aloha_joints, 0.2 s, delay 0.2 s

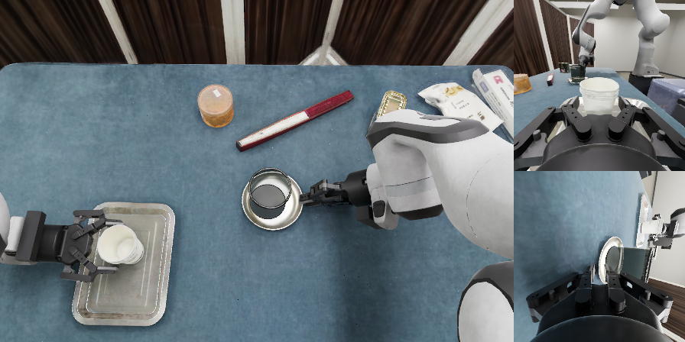R joints -4 31 3 -126 67 126 75, 495 -108 29, -5 76 -65, -3 65 76, 20. L joints 10 43 30 -128 -63 75 133, 349 286 66, 6 -99 -13, -100 -6 1, 81. Camera 227 -5 848, 37 3 -93, 8 -100 1
[0.167, 0.751, 0.515, -2.238, -1.104, 1.302, 2.319, 0.96, -0.064, 0.536, 0.057, -2.201, 1.166, 2.205, 1.310, 0.24]

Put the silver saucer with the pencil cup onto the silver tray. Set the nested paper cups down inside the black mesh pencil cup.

[0.154, 0.736, 0.505, -2.263, -1.122, 1.326, 2.323, 0.80, -0.056, 0.541, 0.065, -2.202, 1.183, 2.227, 1.304, 0.00]
